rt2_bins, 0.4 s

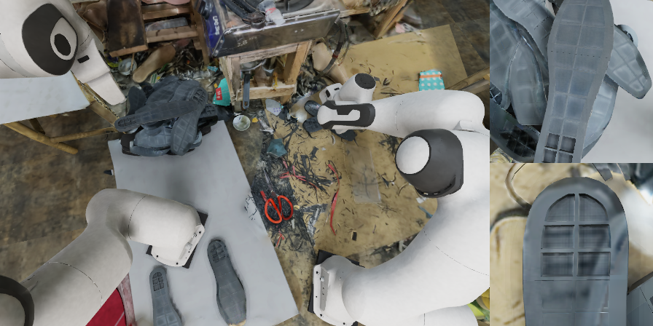R 633 -141 81, 9 8 -99, 78 62 13, 77. L 294 523 445, 0 0 -100, -62 -79 0, 77. Camera 41 66 922, 30 10 -95, 30 -95 0

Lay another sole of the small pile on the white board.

0 130 128 121 126 129 129 0 128 128 128 128 128 128 1
